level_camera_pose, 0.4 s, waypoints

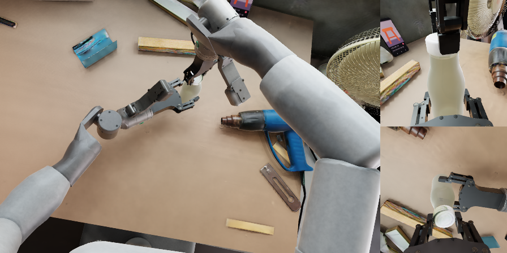R 137 765 341, 0 100 0, -78 -1 -63, 36. L 136 869 341, 86 17 49, 49 0 -87, 53. Camera 1127, 15 95 26, 99 -15 0
R534691335500600500422499437036 L534717335586517549549500413053

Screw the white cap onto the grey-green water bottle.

R534692335500600500409500458000 L534717335586517549549500413011
